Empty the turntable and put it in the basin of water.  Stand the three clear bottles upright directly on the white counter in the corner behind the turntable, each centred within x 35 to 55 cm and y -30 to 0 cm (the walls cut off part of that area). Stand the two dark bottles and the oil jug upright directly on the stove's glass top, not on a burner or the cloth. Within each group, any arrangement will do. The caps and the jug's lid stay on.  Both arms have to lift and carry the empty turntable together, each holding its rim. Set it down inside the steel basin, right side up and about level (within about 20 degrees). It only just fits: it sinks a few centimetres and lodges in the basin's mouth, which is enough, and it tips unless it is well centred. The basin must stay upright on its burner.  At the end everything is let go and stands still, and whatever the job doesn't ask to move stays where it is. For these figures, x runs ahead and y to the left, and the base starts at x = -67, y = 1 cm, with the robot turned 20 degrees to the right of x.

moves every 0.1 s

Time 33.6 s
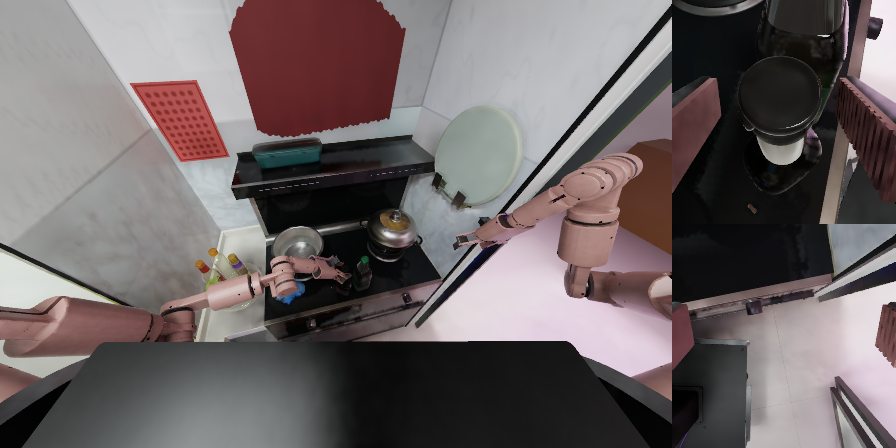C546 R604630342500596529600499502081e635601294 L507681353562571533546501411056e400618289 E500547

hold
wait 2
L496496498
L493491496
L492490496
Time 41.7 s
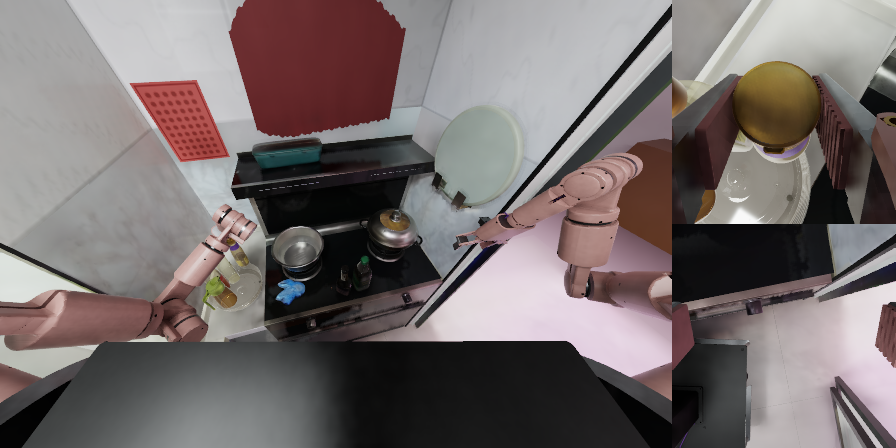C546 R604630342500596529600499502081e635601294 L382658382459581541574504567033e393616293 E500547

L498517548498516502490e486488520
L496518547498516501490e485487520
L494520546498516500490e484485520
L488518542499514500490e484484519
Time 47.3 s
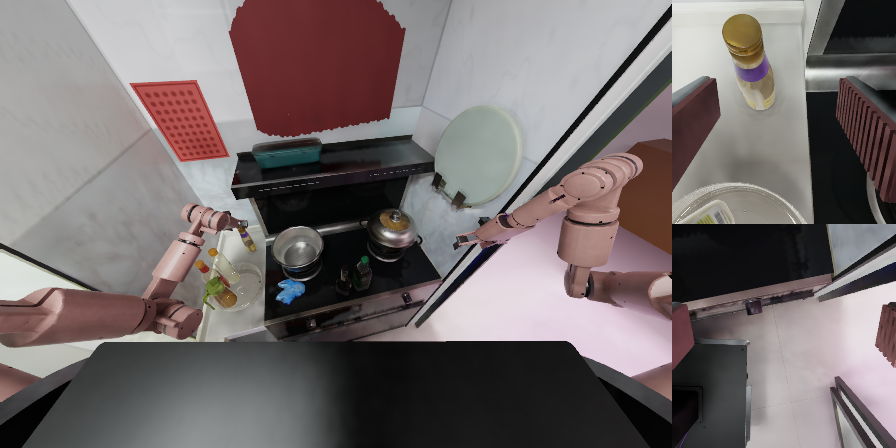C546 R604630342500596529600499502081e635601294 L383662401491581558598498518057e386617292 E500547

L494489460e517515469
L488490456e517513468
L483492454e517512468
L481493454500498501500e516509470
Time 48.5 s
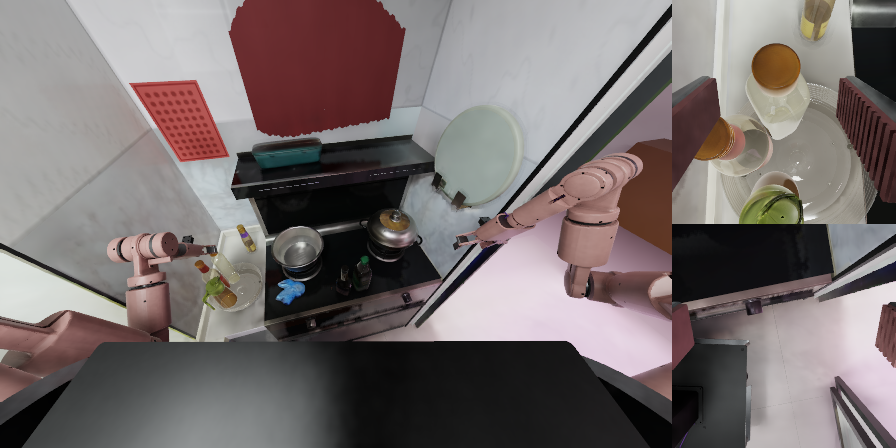C546 R604630342500596529600499502081e635601294 L368654361488582556598500521057e399624267 E500547

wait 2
L499507506500500501500e500500500
L496522519e494501501
L494535526e489501502
L493531518e491501501
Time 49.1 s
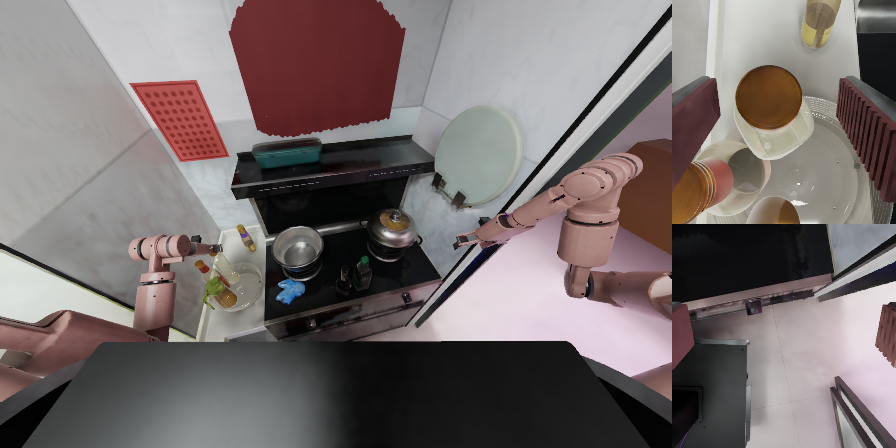C546 R604630342500596529600499502081e635601294 L367664369488582556598500521057e397625267 E500547

L496514506e496500501
L499502501
hold
hold
hold
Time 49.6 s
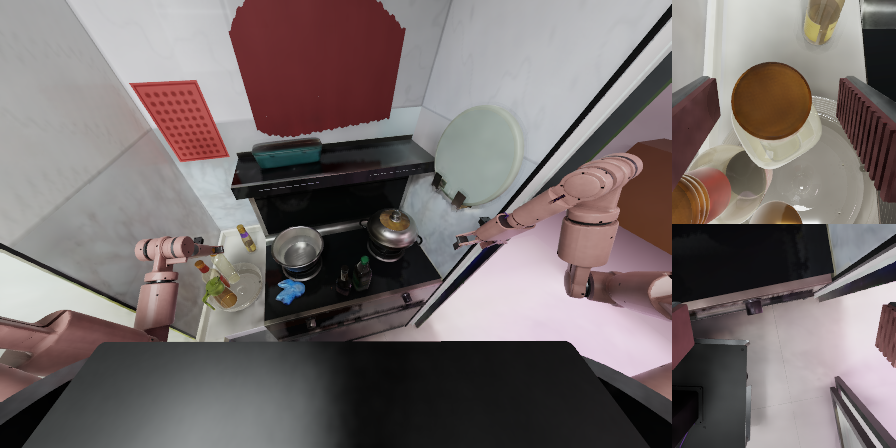C546 R604630342500596529600499502081e635601294 L366666370488582556598500521057e396625267 E500547

L500500500500499500460
L500500500500499500460
L500500500500500500460
L500500500500500500469
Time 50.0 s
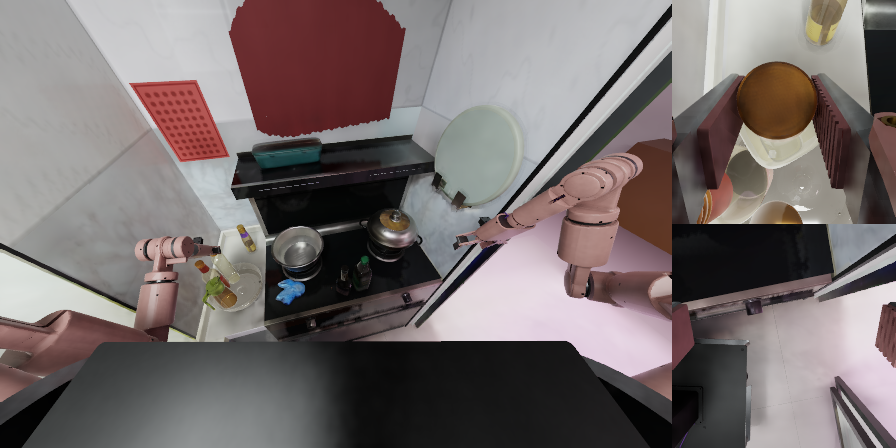C546 R604630342500596529600499502081e635601294 L366666369487582556598500522032e396625267 E500547

L500500500500500500469
L500500500500500500469
L500494500
L500488500
L500486500
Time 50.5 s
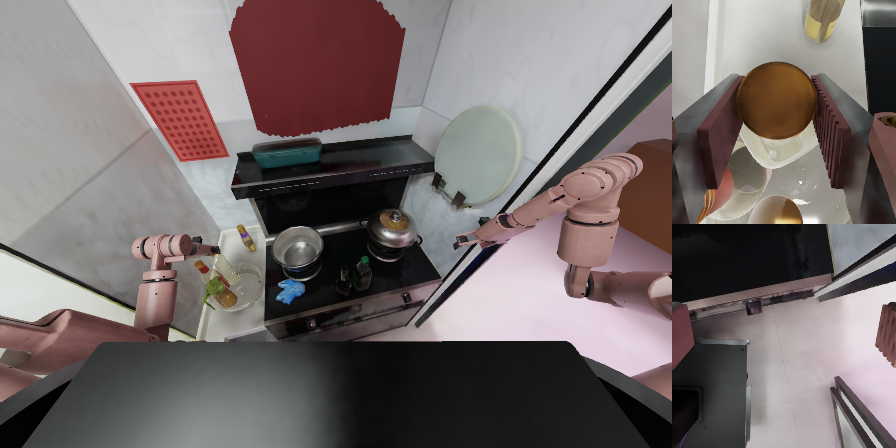C546 R604630342500596529600499502081e635601294 L366664368488583555598500522032e397624268 E500547

L500485501
L500485501
L500487501
L500488501
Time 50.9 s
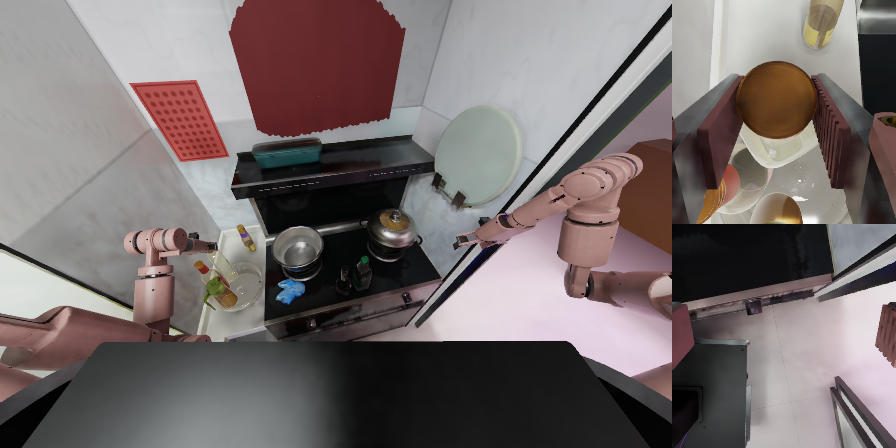C546 R604630342500596529600499502081e635601294 L366659368488583555598500522032e397624271 E500547

L500486501
L500485501
L500485501
L500485501
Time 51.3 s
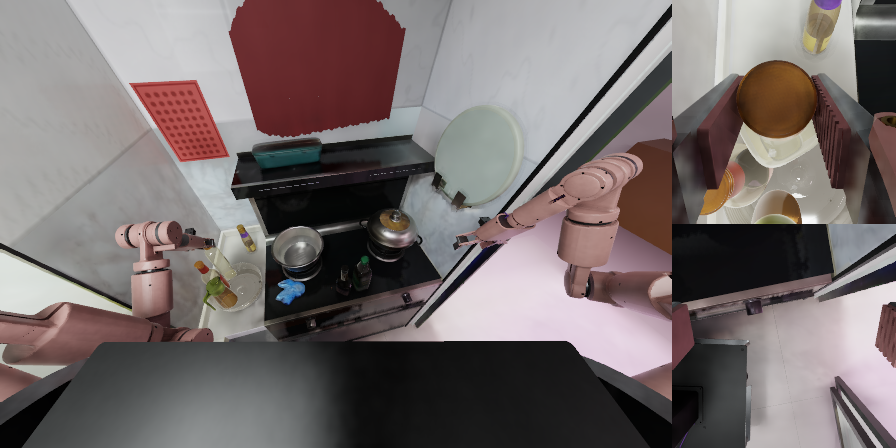C546 R604630342500596529600499502081e635601294 L366653368488583555598500522032e396623275 E500547

L500487501
L500493501
L500498501
hold
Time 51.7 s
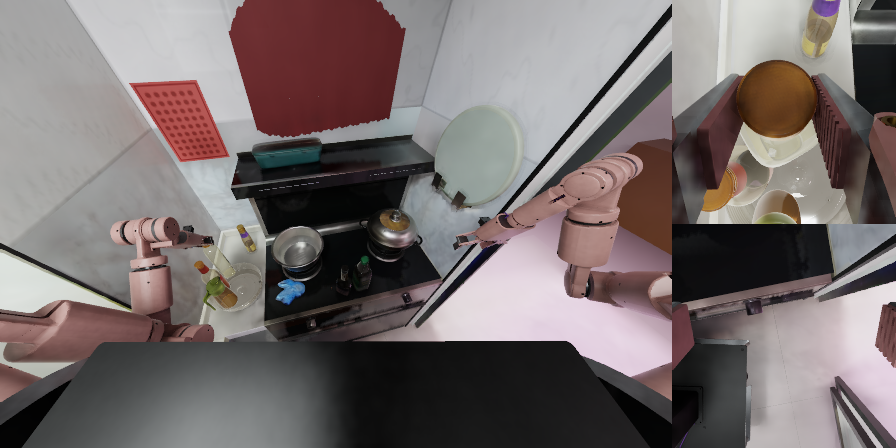C546 R604630342500596529600499502081e635601294 L366650369488583555598500522032e396622277 E500547

hold
L499500503e499499503
L498500510e498498507
L497501518500501502490e496496512
L495502526500502503490e495494517
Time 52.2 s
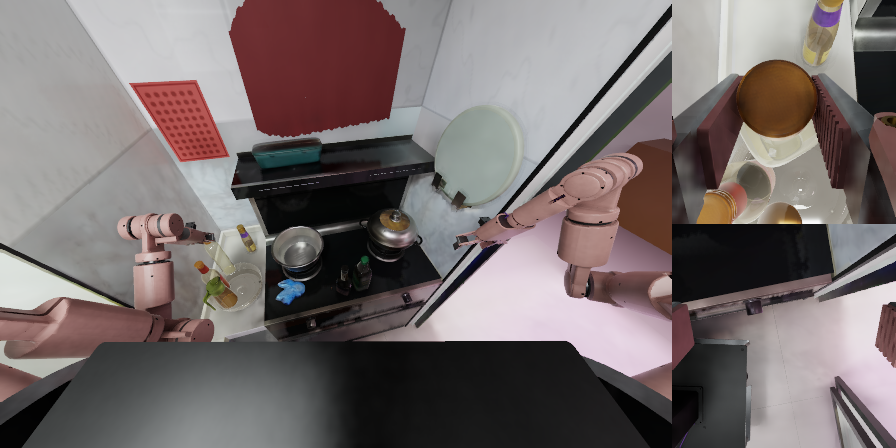C546 R604630342500596529600499502081e635601294 L366650373487582555598502521032e395621279 E500547

L493503533499502502490e494491522
L491501538500501502490e494488527
L490501541500501503490e493486528
L489501543e492483530
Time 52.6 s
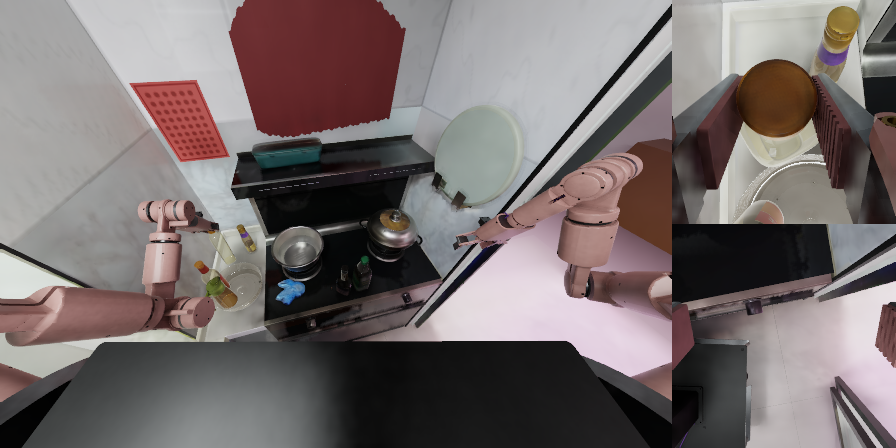C546 R604630342500596529600499502081e635601294 L363652389485582555598506518032e393617290 E500547

L488503541500501501490e492481530
L487500542e492478531
L487500540e492476530
L488498537500500499490e491474529
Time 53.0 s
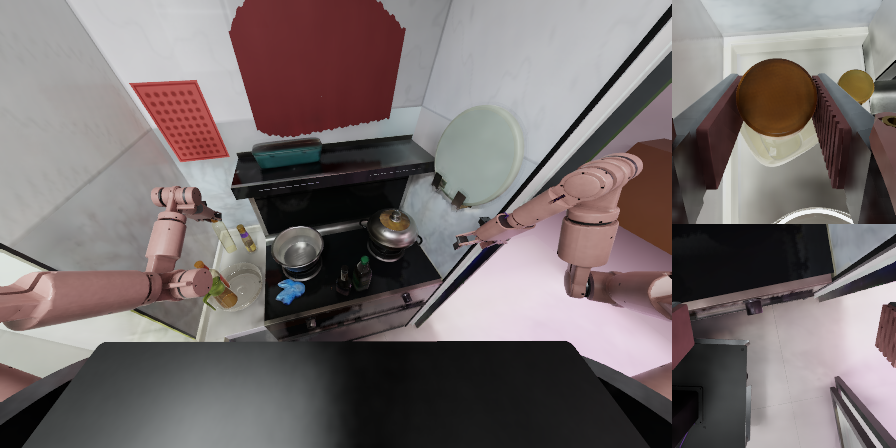C546 R604630342500596529600499502081e635601294 L357653408485582555598506517032e390607304 E500547

L490498533500500498490e491474527
L492497529501500498490e493475523
L493497524501500497490e494477519
L495499520500500497490e493479517
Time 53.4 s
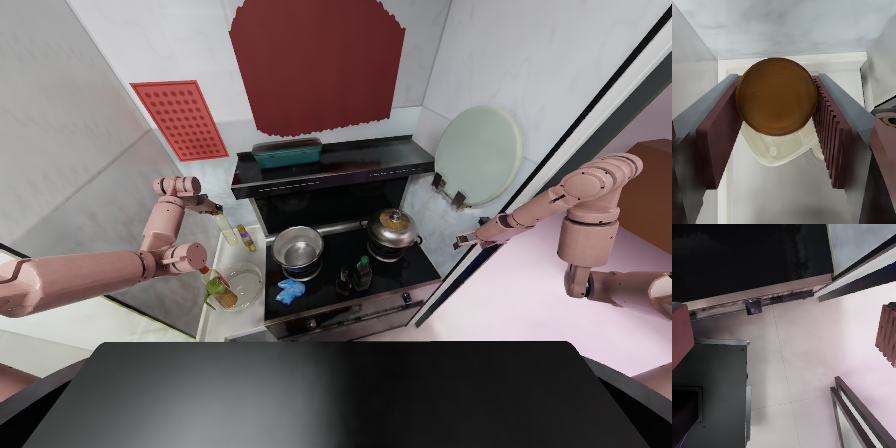C546 R604630342500596529600499502081e635601294 L354654419488582555598503517032e387597313 E500547

L496497516500499498490e494482513
L499499509500499498490e497488508
L499498506e499493505
L500500503e499497502
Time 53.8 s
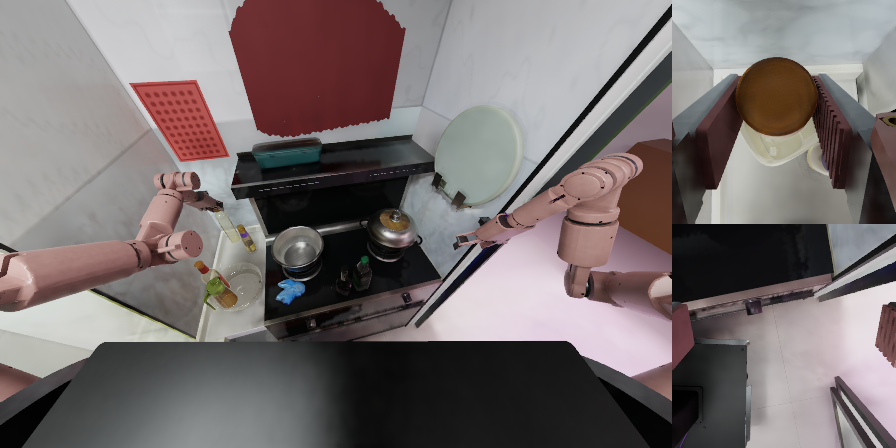C546 R604630342500596529600499502081e635601294 L354653423490583555598500518032e385592316 E500547

L500500501
hold
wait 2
L500506501e499501499
L500520503e497502499
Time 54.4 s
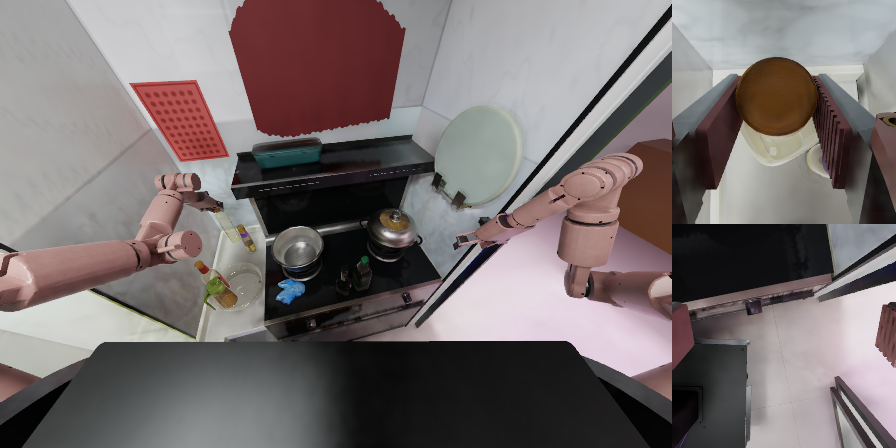C546 R604630342500596529600499502081e635601294 L354655424490582556598500518033e385592316 E500547

L500536502e495503498
L500544499e494504497
L500542495e494504497
L499528495e496503498
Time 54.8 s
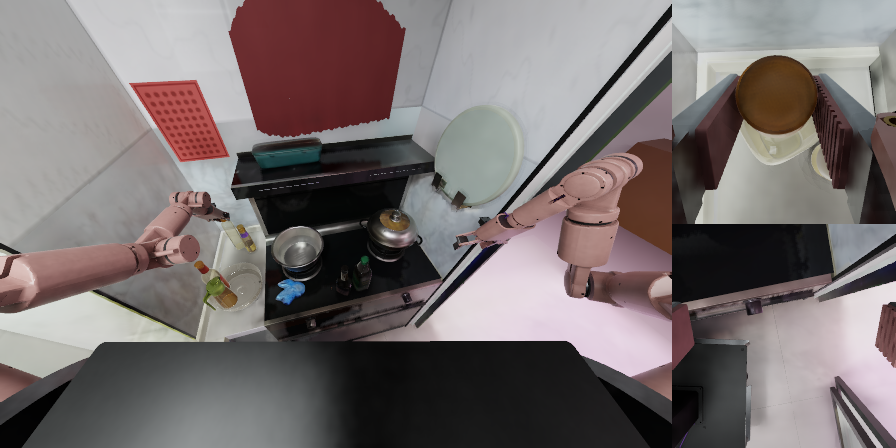C546 R604630342500596529600499502081e635601294 L354671423490582556598500518033e383594315 E500547

L499512497e498501499
hold
hold
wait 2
L500500500500500500524
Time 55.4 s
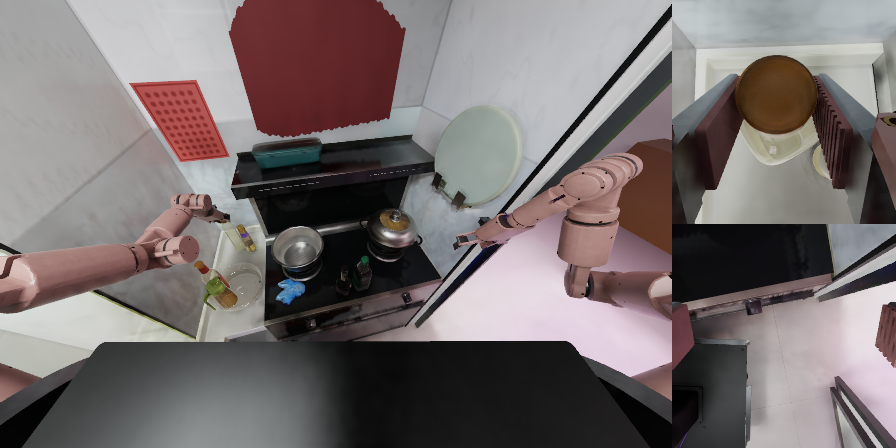C546 R604630342500596529600499502081e635601294 L354673423490582556598500518033e382594315 E500547

L500500500500500500524
L500500500500500500521
L500500500500500500505
hold
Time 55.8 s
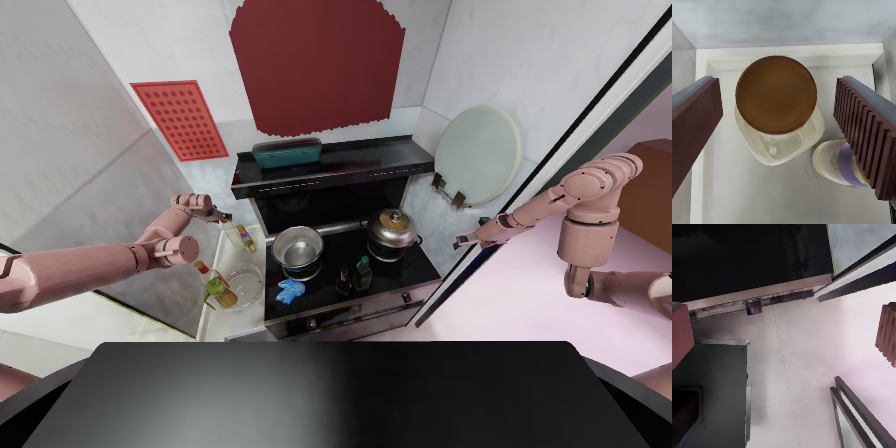C546 R604630342500596529600499502081e635601294 L354673423490582556598500518055e382594315 E500547

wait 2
L501495498
L501489495
L502487494
L502489494
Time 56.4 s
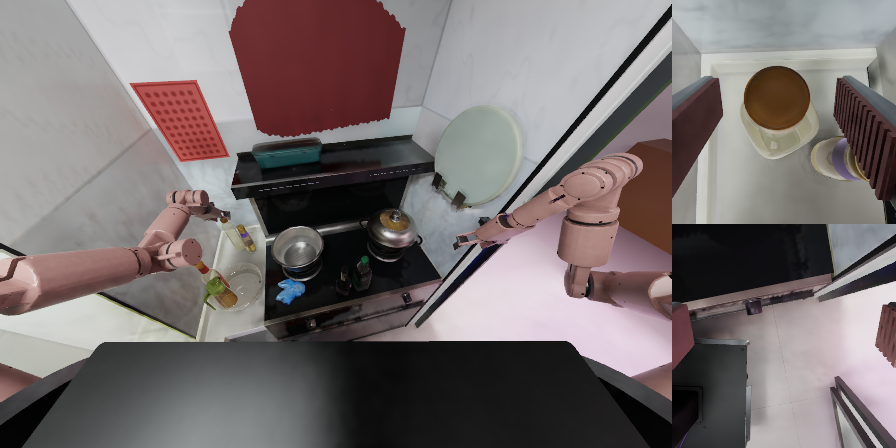C546 R604630342500596529600499502081e635601294 L354667422490582556598500518055e384596313 E500547

L502488495
L501488494
L501492496
L501497499
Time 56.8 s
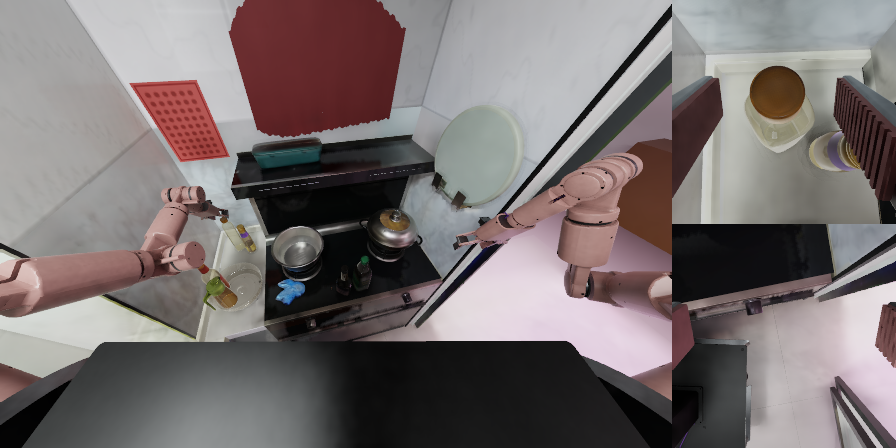C546 R604630342500596529600499502081e635601294 L354663420490582556598500518055e386598312 E500547

hold
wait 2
L498501498e499502498
L492502492499499503500e499507494
L486504484497497507500e498513489
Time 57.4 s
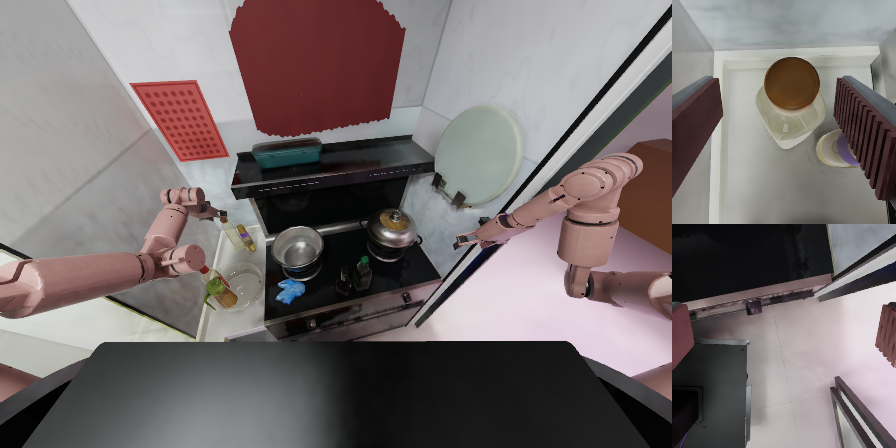C546 R604630342500596529600499502081e635601294 L352664418486582555598503520055e386600310 E500547

L484505477497495510500e498519483
L484504471497495512500e498524477
L489503466498494512500e497527471
L495500464500494512500e496528466
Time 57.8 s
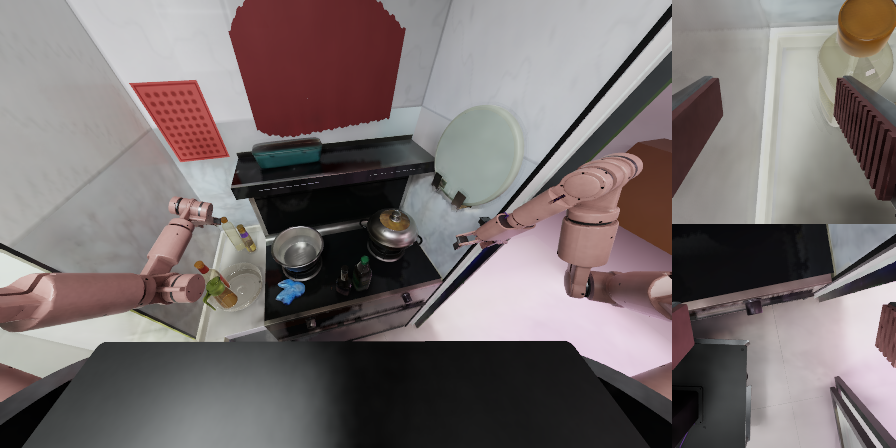C546 R604630342500596529600499502081e635601294 L346664408469580551594518528055e384609302 E500547

L503498460501494511500e497528462
L511497456503493508500e497527458
L519496454506493505500e497524455
L524496449508493503500e498522451
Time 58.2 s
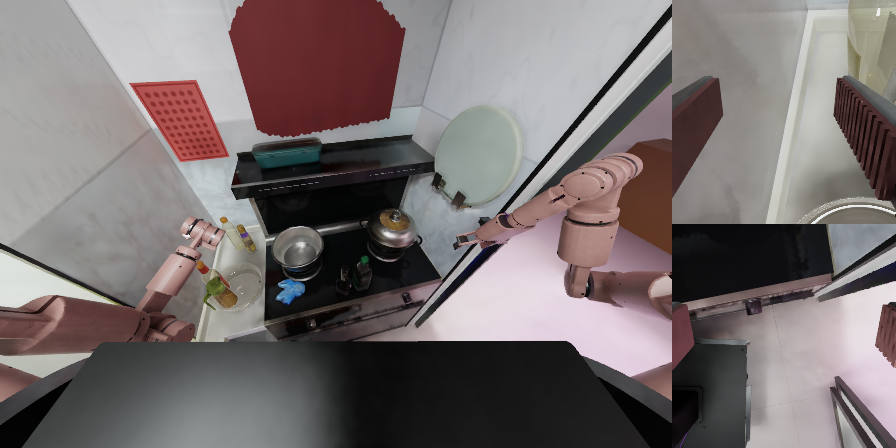C546 R604630342500596529600499502081e635601294 L349661390454572552587527540055e383620284 E500547

L527497446508492499500e499518451
L526497444508491495500e500514453
L523496445508490492500e501510455
L518497447507490491500e501507458
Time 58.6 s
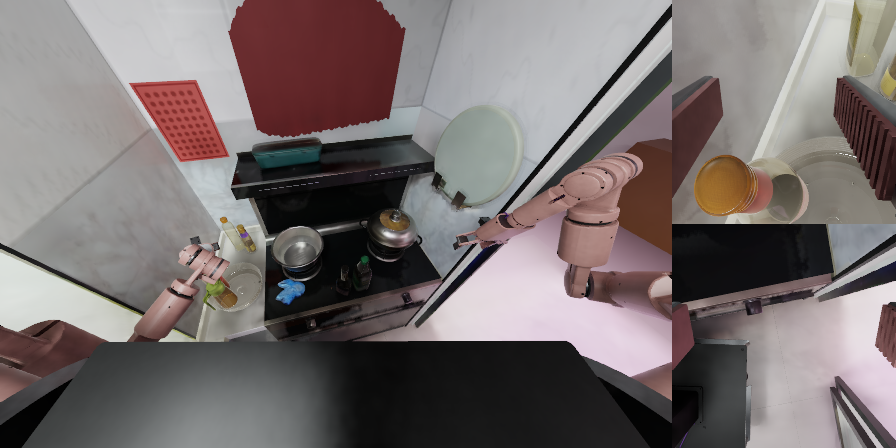C546 R604630342500596529600499502081e635601294 L359658364450568554581514557055e382627263 E500547

L514497452506490491500e501504463
L510499459505491492500e501502469
L506499470503493493500e501501477
L503500482501496496500e501500487
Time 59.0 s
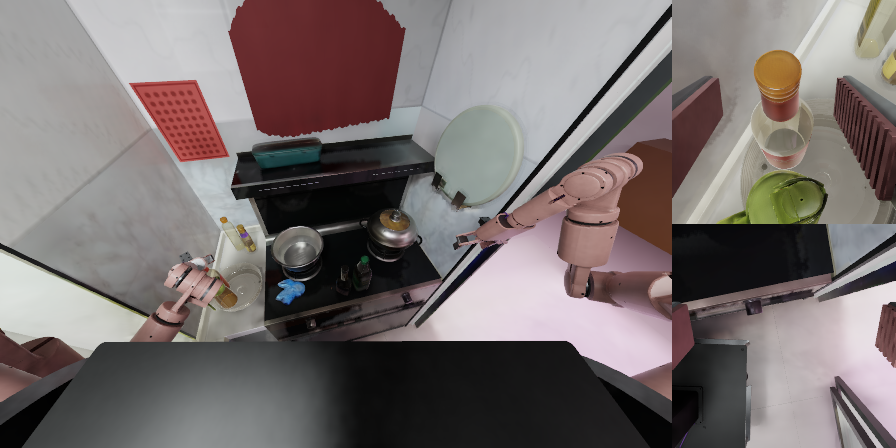C546 R604630342500596529600499502081e635601294 L362657348451570552574502567055e382628251 E500547

L502500494e500500495
hold
hold
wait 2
L494510509e492499502
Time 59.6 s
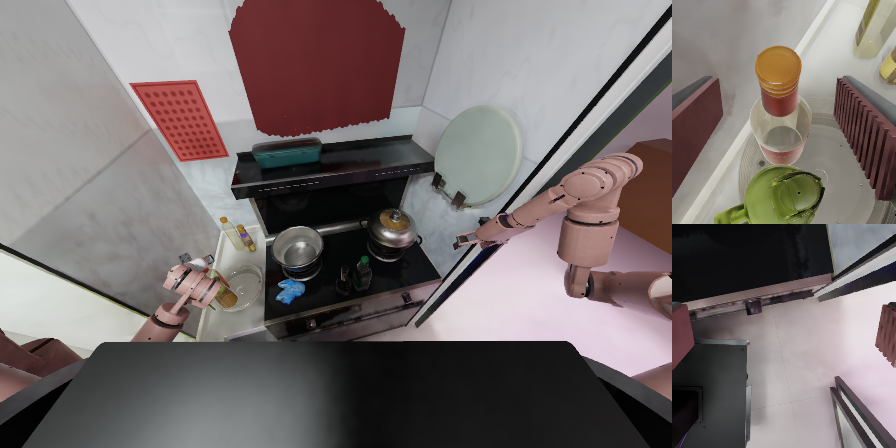C546 R604630342500596529600499502081e635601294 L363658348452570552574500568055e382627251 E500547

L479530524e480497507
L472534523e478497506
L483516510e489498503
L495502502
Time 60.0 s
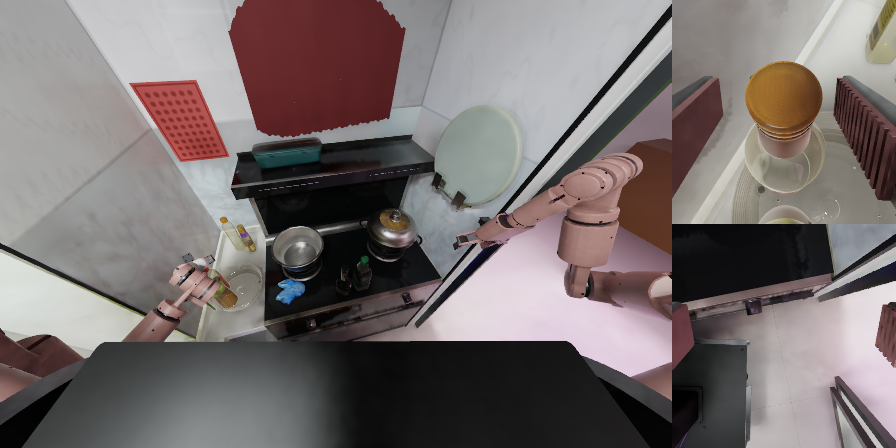C546 R604630342500596529600499502081e635601294 L355668355451570552574501568055e376627253 E500547

hold
hold
hold
L501500500500500500460
L500500500500500500460
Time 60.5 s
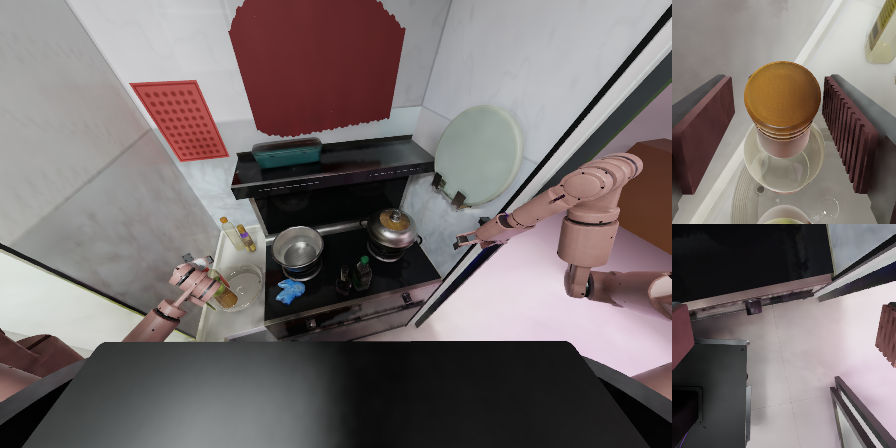C546 R604630342500596529600499502081e635601294 L355668355451570552574501568036e376627253 E500547

L500500500500500500460
L500500500500500500472
L500500500500500500472
L500500500500500500472
L500494500
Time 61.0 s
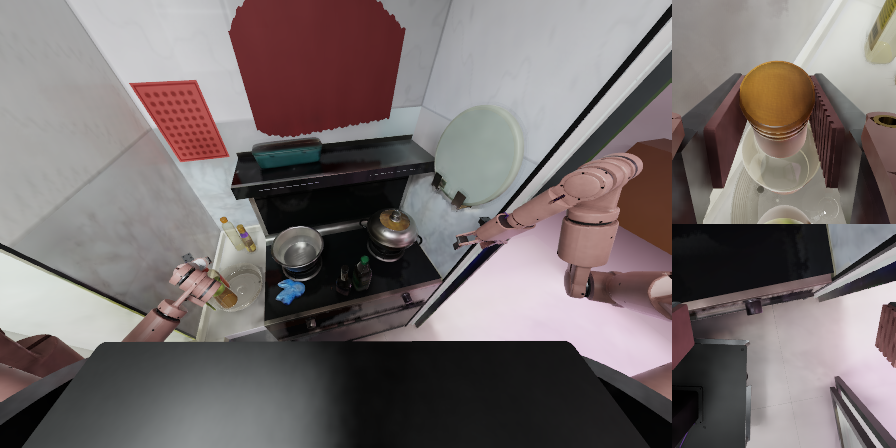C546 R604630342500596529600499502081e635601294 L355668355451571551574501568029e376627253 E500547

L500488500
L501486501
L500486501
L500486501
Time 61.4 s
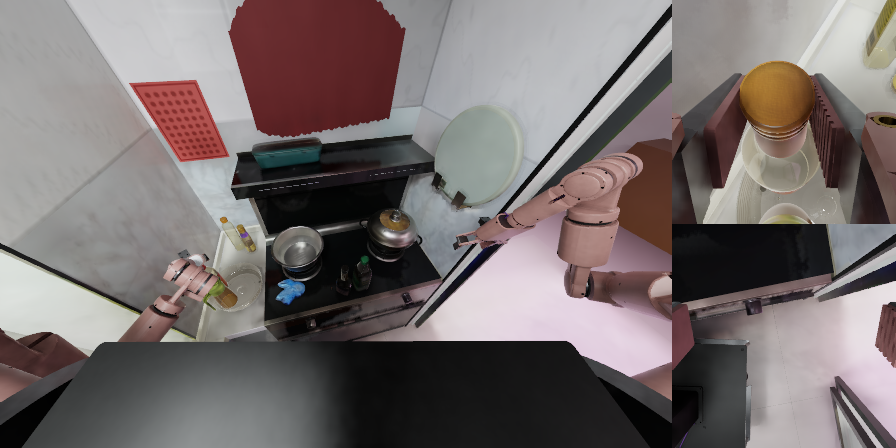C546 R604630342500596529600499502081e635601294 L355662355451571551573501568029e377627255 E500547

L500486501
L501485501
L501486501
L500486501
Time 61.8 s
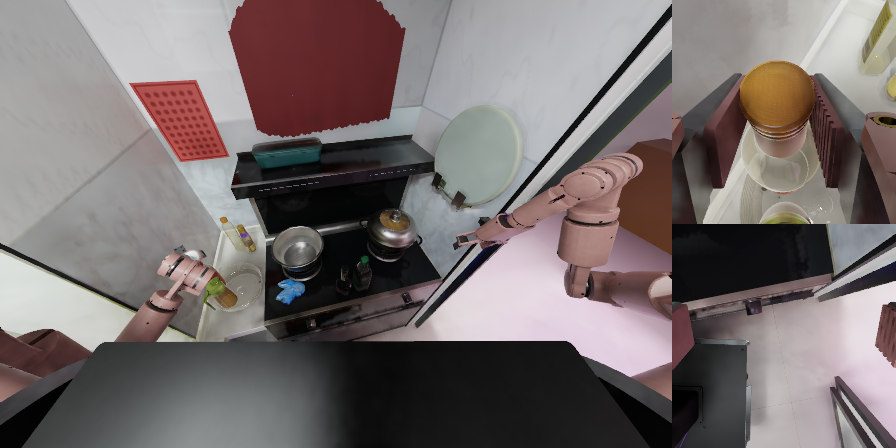C546 R604630342500596529600499502081e635601294 L355656354452571551573501568029e377627258 E500547

L500485501
L500485501
L501485501
L501486501
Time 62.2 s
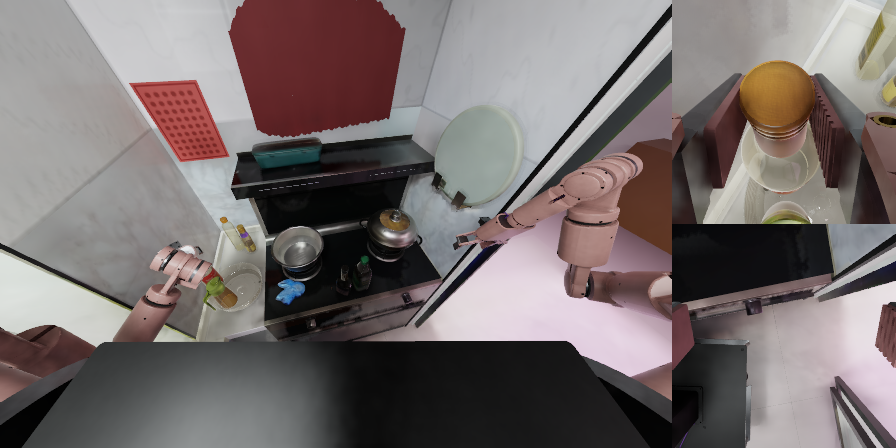C546 R604630342500596529600499502081e635601294 L356650354452571551573501568029e378626261 E500547

L500486501
L500486501
L500485501
L500492501
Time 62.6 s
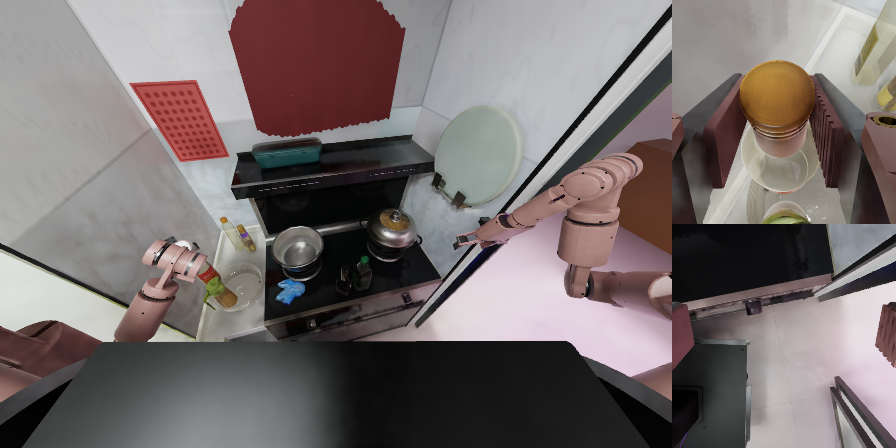C546 R604630342500596529600499502081e635601294 L355645354452571551573501568029e379626265 E500547

L501497501
hold
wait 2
L499501505500501500490e500500501
L498502516499505502490e501499505
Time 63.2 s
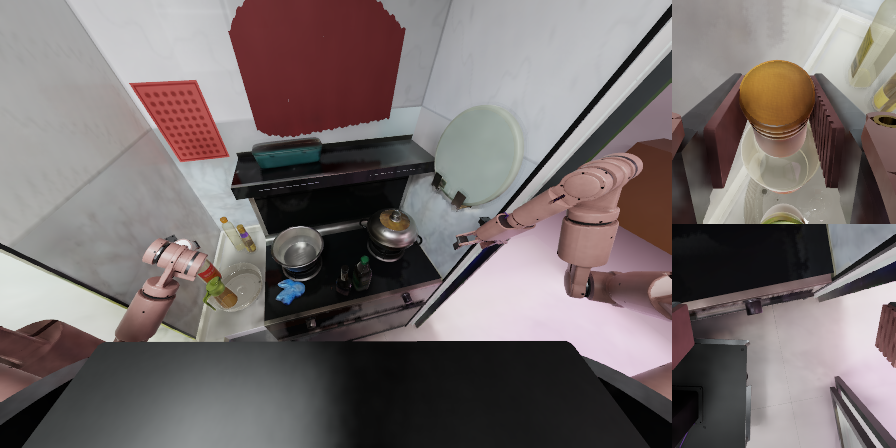C546 R604630342500596529600499502081e635601294 L356645357452571552575502566029e379626266 E500547

L496504530498508505490e503498511
L494508541497510505490e505496517
L491511549497512504490e506495521
L489515552497513502490e508494522
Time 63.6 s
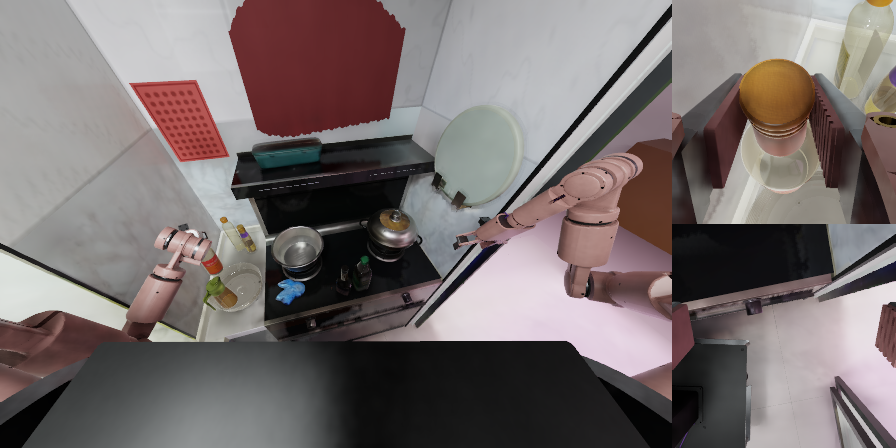C546 R604630342500596529600499502081e635601294 L353649376457570557585510551029e381624273 E500547

L490520549497512500490e509493523
L489522547499511498490e510492523
L491521543501510496490e511491521
L494519537503507494490e510491520
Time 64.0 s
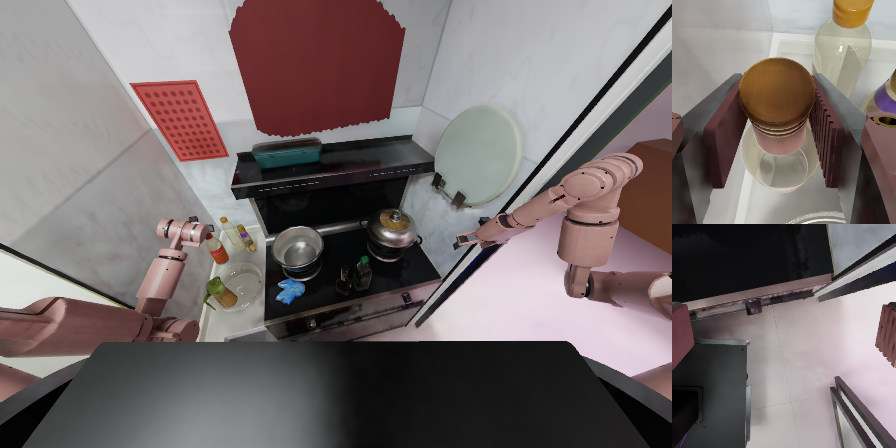C546 R604630342500596529600499502081e635601294 L350659395470572563593507536029e385621282 E500547

L497516529503505494490e509492517
L499512521503504496490e507494512
L500506512502502497490e504496507
L500503504e501498503
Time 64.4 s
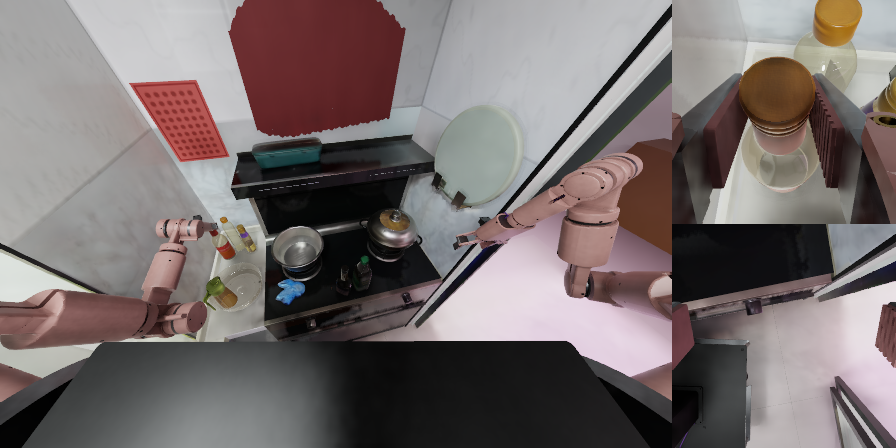C546 R604630342500596529600499502081e635601294 L350663402478572566595501531029e388619286 E500547

hold
hold
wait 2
L500511501e500501498
L499533500e500503494
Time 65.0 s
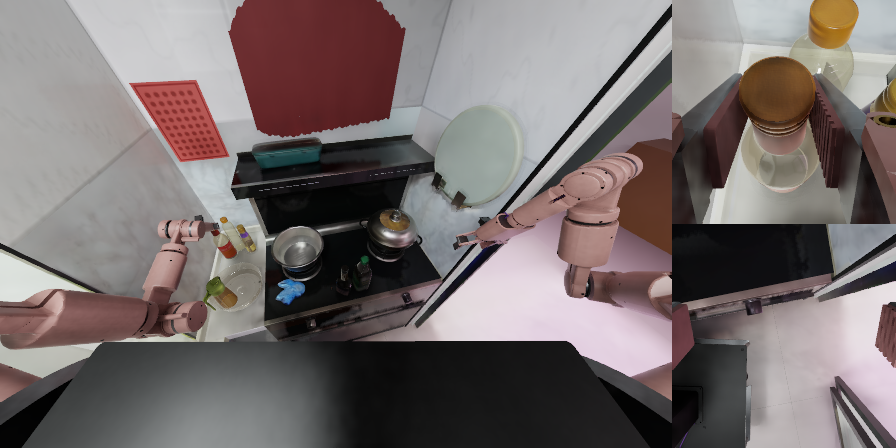C546 R604630342500596529600499502081e635601294 L350666404478570567595500531029e388619286 E500547

L500538498e500503493
L500520497e499502496
L500505498
hold
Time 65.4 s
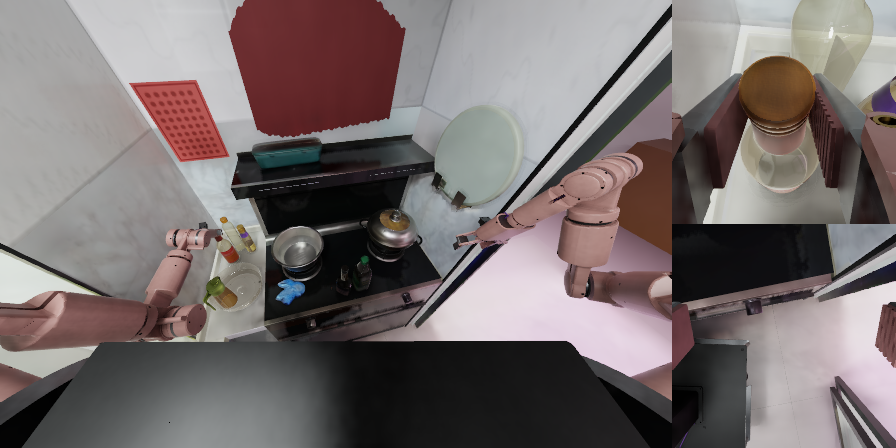C546 R604630342500596529600499502081e635601294 L350674403478571567595500531029e388619285 E500547

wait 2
L500501500500500500540
L500501500500500500540
L500500500500500500540
L500500500500500500529
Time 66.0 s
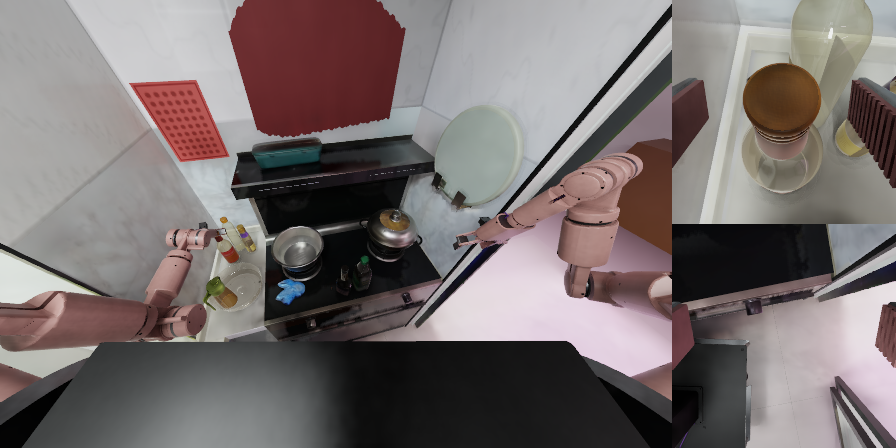C546 R604630342500596529600499502081e635601294 L350674403478571567595500531070e388619285 E500547

L500500500500500500514
L500500500500500500507
hold
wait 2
L500495498
